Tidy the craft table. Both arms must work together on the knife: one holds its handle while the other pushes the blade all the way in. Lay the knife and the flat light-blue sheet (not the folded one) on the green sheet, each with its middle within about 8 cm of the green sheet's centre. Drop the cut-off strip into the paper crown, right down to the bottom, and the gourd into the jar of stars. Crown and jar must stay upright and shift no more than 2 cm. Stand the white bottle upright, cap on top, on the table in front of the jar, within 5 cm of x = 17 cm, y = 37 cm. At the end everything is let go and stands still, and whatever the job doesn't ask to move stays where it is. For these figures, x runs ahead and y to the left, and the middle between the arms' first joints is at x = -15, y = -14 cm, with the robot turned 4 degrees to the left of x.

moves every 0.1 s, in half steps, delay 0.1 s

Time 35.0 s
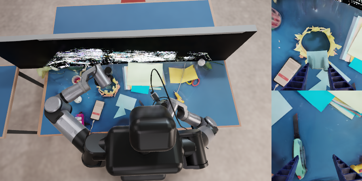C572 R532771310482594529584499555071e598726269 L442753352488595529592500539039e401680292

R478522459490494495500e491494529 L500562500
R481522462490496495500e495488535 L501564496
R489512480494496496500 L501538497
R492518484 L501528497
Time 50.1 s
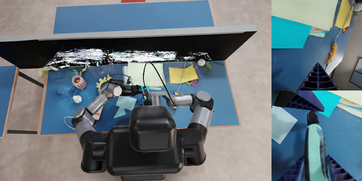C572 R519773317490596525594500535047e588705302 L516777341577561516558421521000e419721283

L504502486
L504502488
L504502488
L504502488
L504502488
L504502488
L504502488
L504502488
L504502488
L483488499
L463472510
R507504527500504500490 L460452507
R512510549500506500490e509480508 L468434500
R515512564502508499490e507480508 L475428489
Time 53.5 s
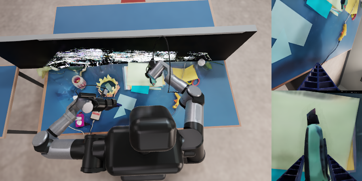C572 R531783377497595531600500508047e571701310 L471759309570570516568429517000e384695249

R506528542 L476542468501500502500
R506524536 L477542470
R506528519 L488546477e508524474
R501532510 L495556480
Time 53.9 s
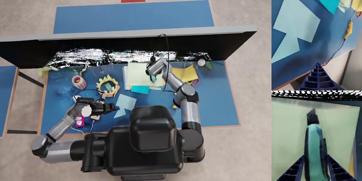C572 R533788384498595531600500508047e563700311 L467767304569570517569429516000e384696244

R497534503 L497556480
R499518503 L498532488
R497506499 L499526490
L499530492
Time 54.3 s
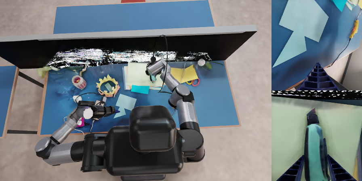C572 R533792385498595530600500507047e558701311 L467775302569570516569429516000e386701241

R497502497 L501530489
R497502497 L499524492
R497502497 L499520492
L500518494
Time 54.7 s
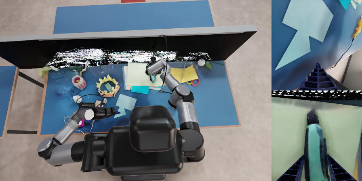C572 R532792385498595530600500507047e558701311 L467781300569570516569429516000e387704240

L500516494
L500514494
L498514494
L499512496
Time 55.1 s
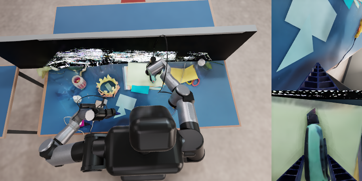C572 R532792384497595530600500507047e558701311 L467783299569570516569429516000e388705239

L499506498
hold
hold
hold
R500500500500502500518
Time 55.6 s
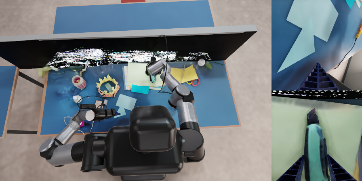C572 R532792384497595530600500507047e558701311 L467784299569570516568429517000e388705239

R500500500500502500518
R500500500502500499516
hold
hold
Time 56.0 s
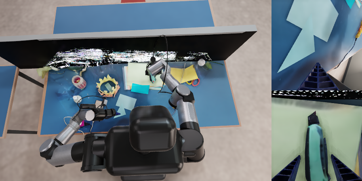C572 R532792384498595531600500507064e558701311 L467784299569570516568429517000e388705239

hold
hold
R496464489500502500500
R492428477502506499500
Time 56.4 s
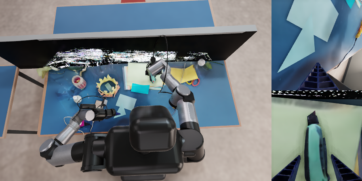C572 R532790383498595530600500505064e561701310 L467784299569570516568429517000e388705239

R477438463506506500496
R461468446504506501500
R469488451502504499500
R470490455504504499494
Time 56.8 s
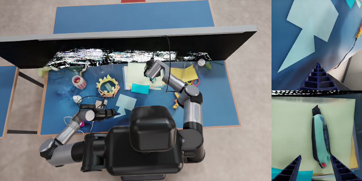C572 R527781375500594533600500499061e571701310 L467784299569570516568429517000e388705239

R469494445504508499494
R461496435503506501500
R476498462
R478500461502504499495
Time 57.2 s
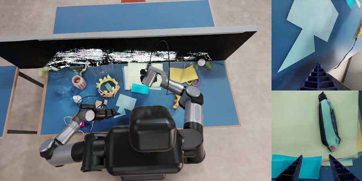C572 R521780365502594535600500494056e572703308 L467784299569570516568429517000e388705239

R471498446504512499495
R466500450503506501500e490526489
R469502451504504501495e487526487
R466500444504510501495
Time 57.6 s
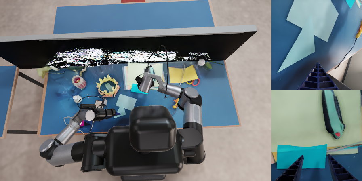C572 R517779357506592538599499486050e570706307 L467784299569570516568429517000e388705239

R461502441502506499500
R464500445502508499494
R464500438504510499495
R467502448503506501500
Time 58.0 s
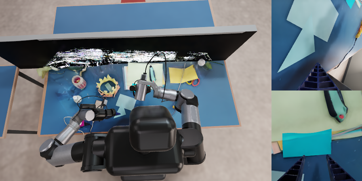C572 R509779345509591540598499479043e565710306 L467784299569570516568429517000e388705239

R467502448503506501500
R466500444504510499500e465496503
R464502443502506499500e465488510
R469498451506506498500
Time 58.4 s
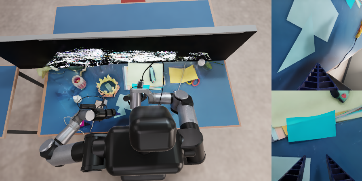C572 R503780334512591541596500473043e559712304 L467784299569570516568429517000e388705239

R469500447504506499500
R468502450503504501500
R479504463503506501500e471482508
R480510473e471472514
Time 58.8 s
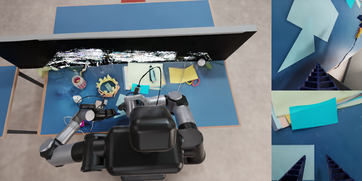C572 R497780324514590541595500468043e552712304 L467784299569570516568429517000e388705239

R483508487
R487512487
R488510489500502500500
R490510489e479474511
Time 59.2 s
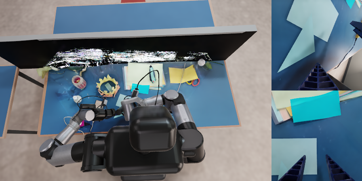C572 R494782322514589543595500468043e548708305 L467784299569570516568429517000e388705239

R490510489e478466516
R493504498
R491508492502502499500
R493506492
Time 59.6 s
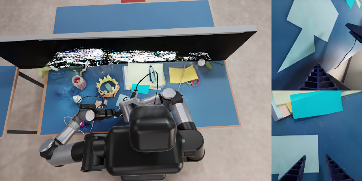C572 R493784320515589543594500467043e545705307 L467784299569570516568429517000e388705239

R496504495e488480508
R502502499e493478511
R501496504
R502500499
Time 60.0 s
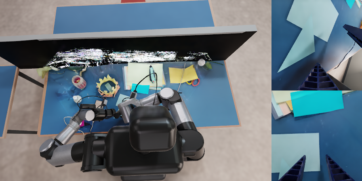C572 R492784320515589543594500467043e543703307 L467784299569570516568429517000e388705239

hold
hold
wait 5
R500518500 L500520500
R499534498 L500534500
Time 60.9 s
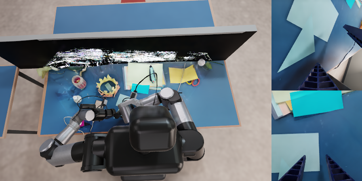C572 R492785320515589543594501467043e543704307 L467785299569570516568429517000e389706239

R500538494 L498536501
R498532494 L498530501
R499520496e491496499 L498520501
R499516498e492492501 L498514501
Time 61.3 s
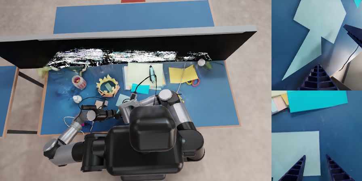C572 R492792318515589542594500466043e542706306 L467792298569570516568429517000e391710239

R499514503 L499514503
R500516500 L501514502
R499516498 L499514503
R499516498 L498514501
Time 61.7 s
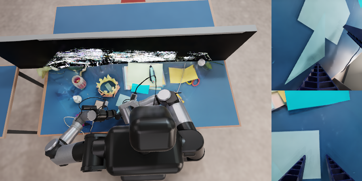C572 R492795319515589543594500467043e541706305 L467794299569570516568429517000e392712239

R499516498 L498514501
R499510498500498500460 L501508502
R499504498500498500460 L498504501
R501502497499498498472 L497504499
